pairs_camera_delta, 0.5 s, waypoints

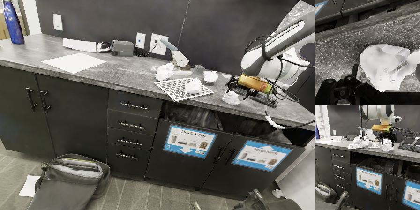R 419 -50 823, -11 60 79, -90 -39 17, 88. Camera 368, 19 -83 -53

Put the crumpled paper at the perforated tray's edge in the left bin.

position x=-2 y=+14 z=+34 rotation rx=+1.5 ry=+0.4 rz=+0.4
